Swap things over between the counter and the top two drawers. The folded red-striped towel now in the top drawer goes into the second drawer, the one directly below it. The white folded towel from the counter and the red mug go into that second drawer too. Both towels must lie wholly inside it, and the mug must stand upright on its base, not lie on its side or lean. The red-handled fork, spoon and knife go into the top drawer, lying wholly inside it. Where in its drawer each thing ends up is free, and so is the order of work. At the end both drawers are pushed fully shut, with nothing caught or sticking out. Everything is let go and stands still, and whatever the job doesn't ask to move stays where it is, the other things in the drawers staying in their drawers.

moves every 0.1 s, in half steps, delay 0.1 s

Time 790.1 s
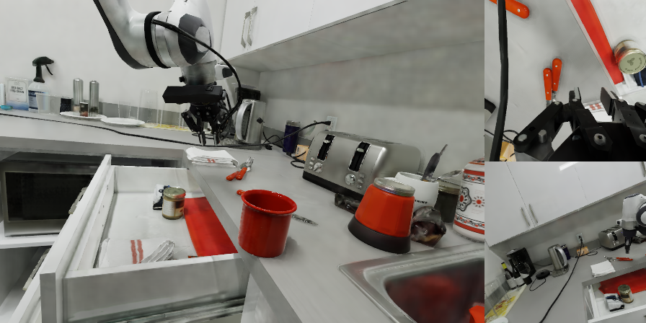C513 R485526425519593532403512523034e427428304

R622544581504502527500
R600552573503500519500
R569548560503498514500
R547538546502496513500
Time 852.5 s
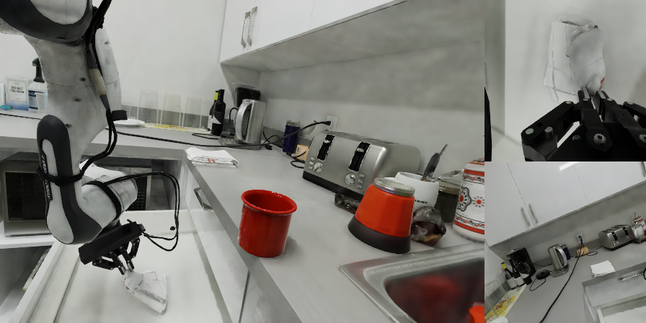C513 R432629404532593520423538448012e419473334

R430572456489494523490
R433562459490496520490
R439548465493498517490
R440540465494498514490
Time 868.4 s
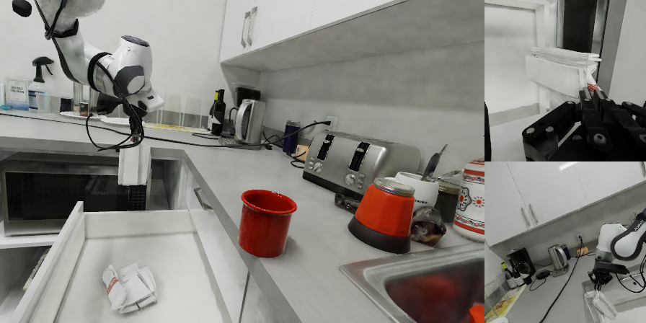C513 R408549467485587546465452580009e413450329

R497688535505504496491
R497688539505502496491
R495688540506500495491
R494690543506500495491
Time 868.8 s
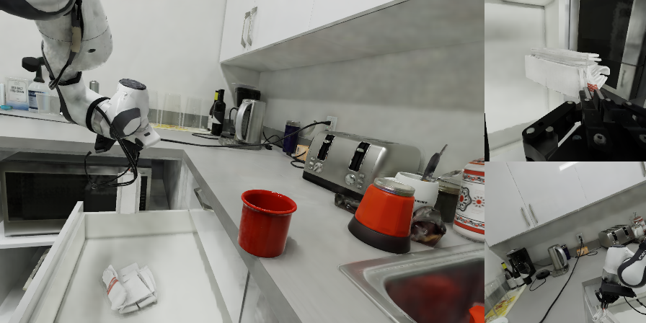C513 R407577468485588545467452581009e412469335

R501674533505498493491
R505660524505498493491
R517626494503500492491
R529594468501500493491
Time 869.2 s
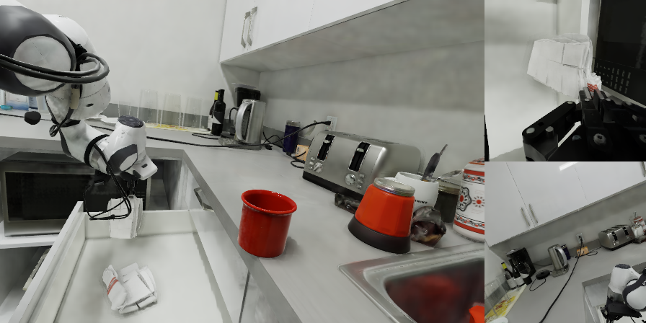C513 R407602468485588545467453582009e410488338

R538572441496500493491
R541562420490498494491
R543576397484496494491
R540586382479496494491
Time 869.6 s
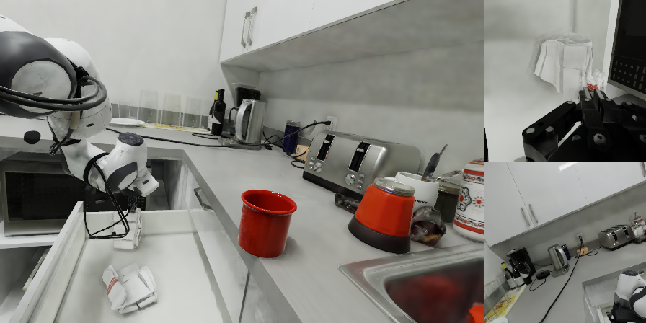C513 R413610461487589544468454583009e412493337

R534592383479496494491
R525594388479496494491
R517596398479494494491
R514598406478494495491
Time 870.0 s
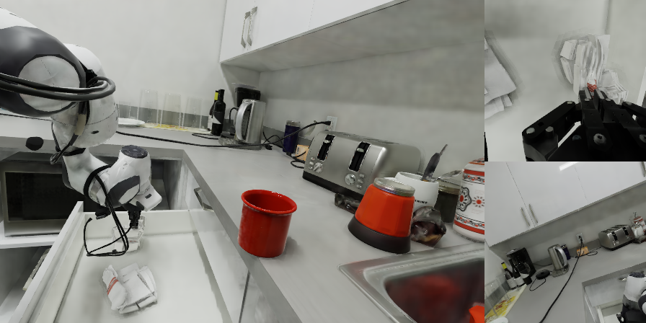C513 R419621449489592538468461586009e416492336

R511600417480494496491
R511604423480496496491
R509602427481496498491
R505608424480494496490
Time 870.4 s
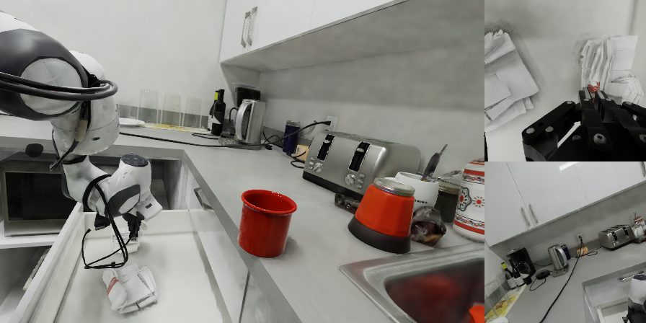C513 R421626444489593534467464587010e417494335

R501598433483494497490
R495588440484494499490
R491578449484494499490
R488568457487494500490
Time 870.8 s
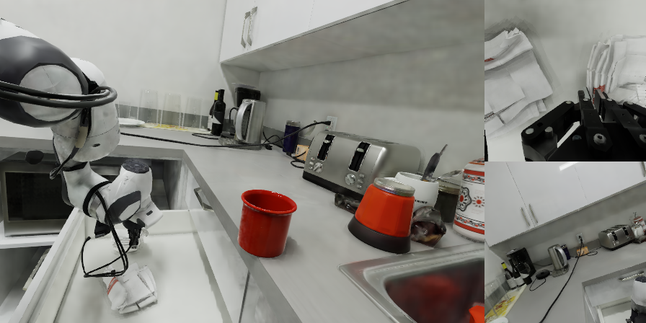C513 R423632439490595530467468589011e418497335

R489550472490494498529
R492528488496496497529
R496512497496496497528
R497502504499498498519
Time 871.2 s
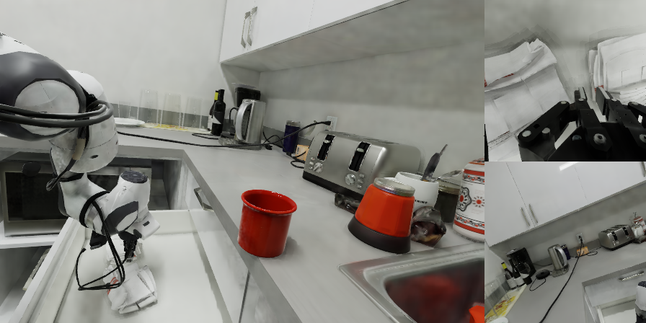C513 R421639435489596527465471589031e417500334

R501494506499500498509
R502494504
R503496501
hold
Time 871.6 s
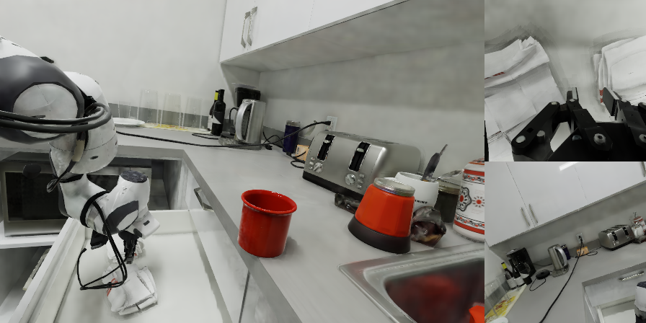C513 R421639436489596526464471589040e417501334

hold
hold
hold
hold
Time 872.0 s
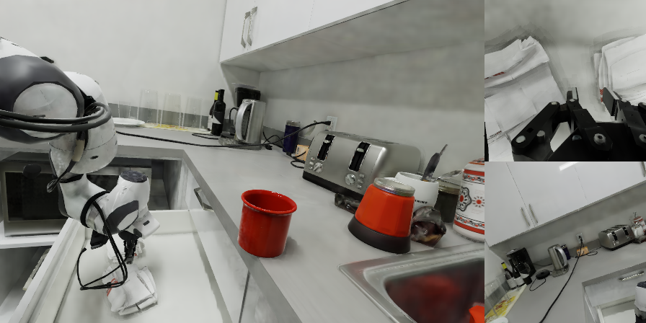C513 R421639436490596526465472589040e417501335

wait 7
R499482498
R499466498
R499420498
R500380496
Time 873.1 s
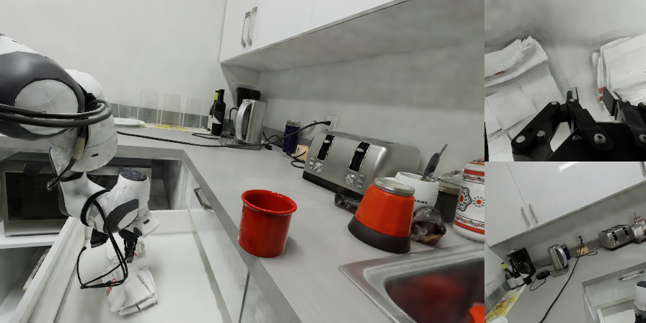C513 R421636436490596526465472589040e417496335

R508340485499494498500
R515314471496488497500
R531308445494478496500
R545310423488468495500
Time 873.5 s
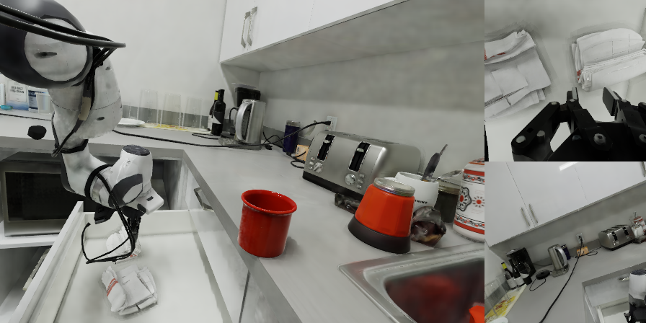C513 R424613439491596527461471588040e420478334

R550316407486458494500
R550318402486452494500
R547320404486448494500
R544322407488446493500
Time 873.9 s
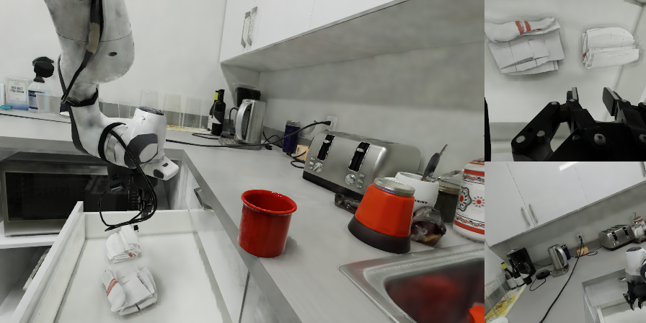C513 R434587429492598519445479581040e424453325

R542322413487446491500
R544324416488446490500
R544324421489446492500
R545324423489446492500
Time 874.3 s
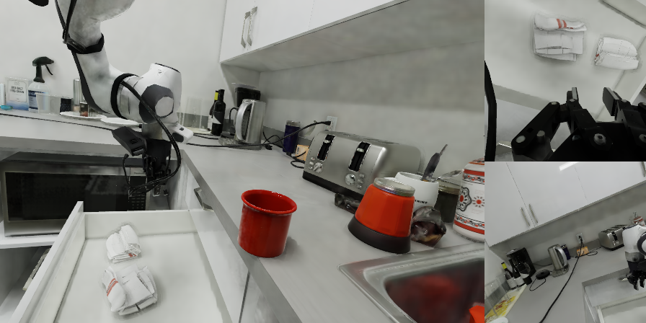C513 R443562418494599511427488567040e425435313

R549328423489446492500
R552330424492446493500
R561344415493448495500
R567356405492452497500
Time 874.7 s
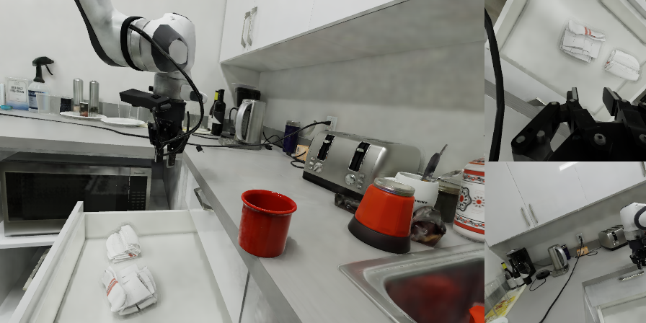C513 R454537406499600503413497549040e422422300

R576384392494458501500
R583406382495464503500
R588438375496472506500
R592462368497478508500
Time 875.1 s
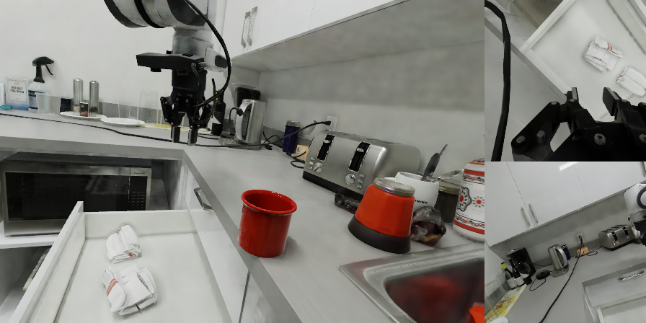C513 R470521388502600497406503535040e418415290

R595484367499484512500
R595498367501486511500
R595504371502488513500
R592504375503490510500
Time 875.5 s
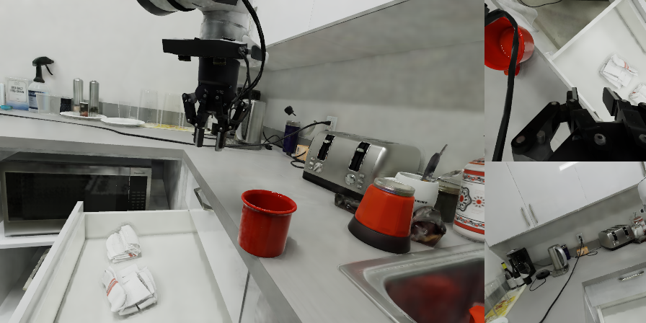C513 R488520365500600493405502532040e418412282

R582502393504490509500
R571500412504490509500
R546498444506490508500
R528496471506490508500
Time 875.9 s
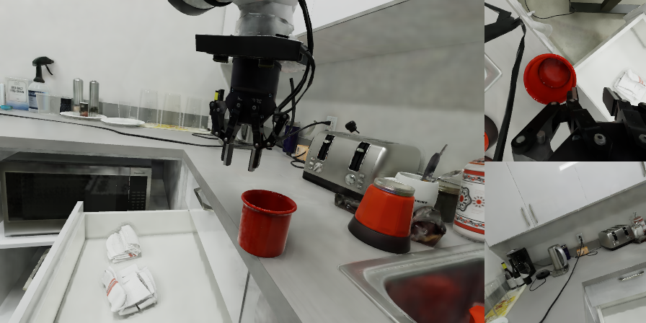C513 R502522346498600491405501532040e420411278

R510494497508490507500
R497494512508490507500
R494494521508492507500
R493494521507492505500
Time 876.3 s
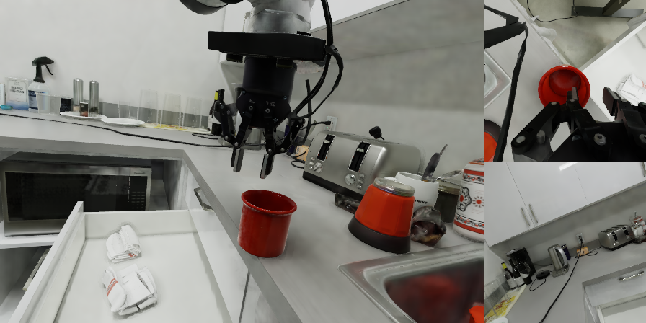C513 R503522343497600491405500532040e420411277

R494494523509492505500
R494494523509492505500
R497494521507492505500
R501494515505494502500
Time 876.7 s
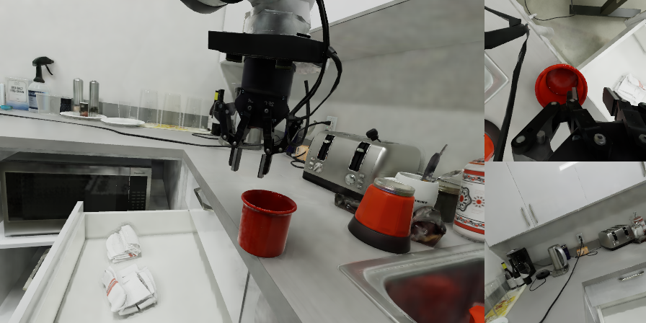C513 R502522345496600493405498530040e420411277

R503496510
R504498505
hold
hold
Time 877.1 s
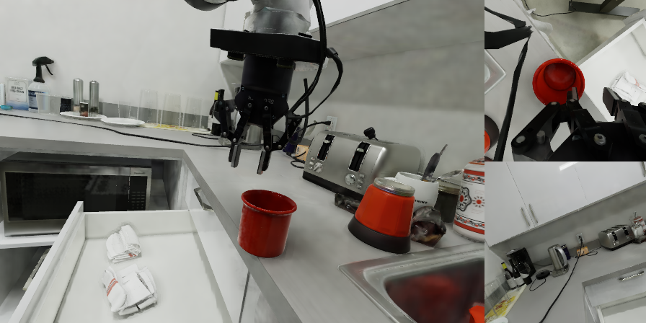C513 R502521346495600494404497528040e420411277

hold
hold
hold
hold
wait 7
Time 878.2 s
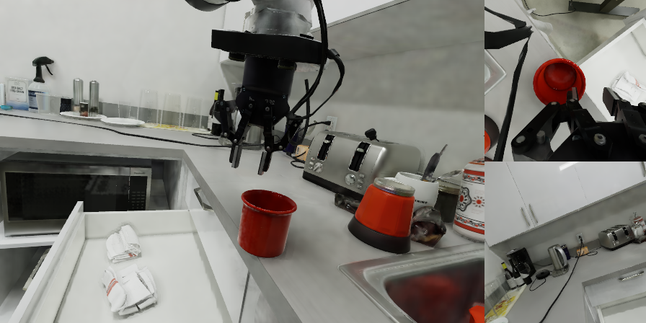C513 R503521346495600494404497528040e421411278

hold
R500514500504500498500
R500528500505500496500
R502552499509500491500
R501572497511500490500
R499580494509500491500
R497578490505500493500
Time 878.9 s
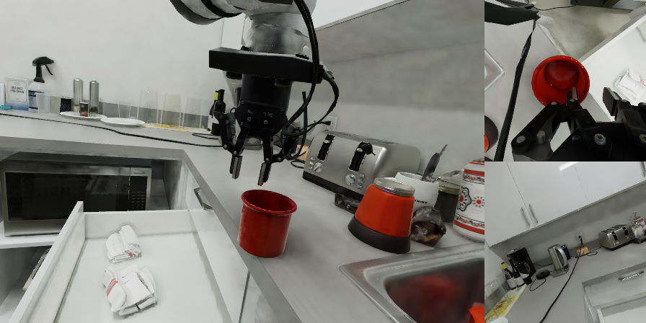C513 R503529347498600498404499528040e423412278

R498566492504500494500
R500554491
R502534490
R502518490
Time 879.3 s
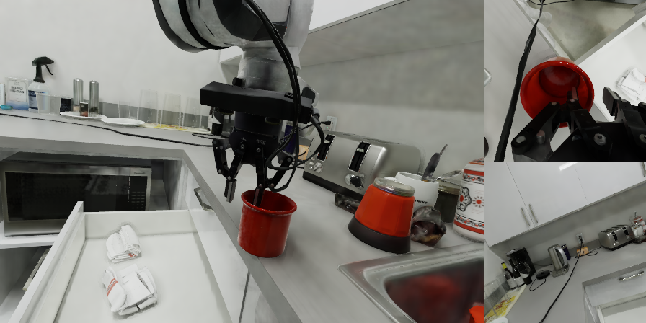C513 R503538347498600500404498529040e425414279

R504506489
R504502489
R501502488500500496460
R497500490498500496460
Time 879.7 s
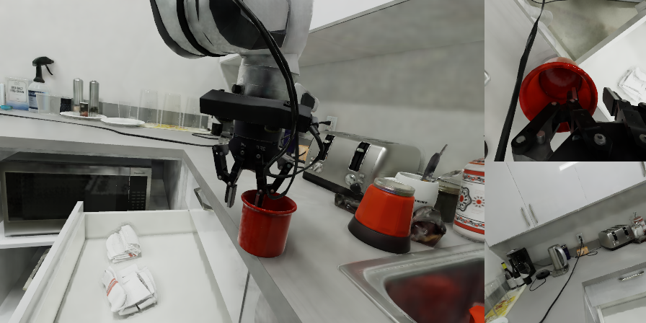C513 R503539347499600501404499529037e426414279

R496496493498500496463
R496494497499500498474
R496492500499500498484
R496496500500500500491
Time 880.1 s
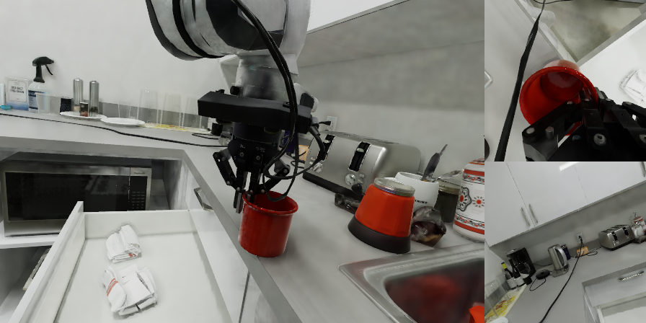C513 R503539346501600500404500528009e425414279

R497490499500500500491
R500480500500502500491
R497462499
R495446498
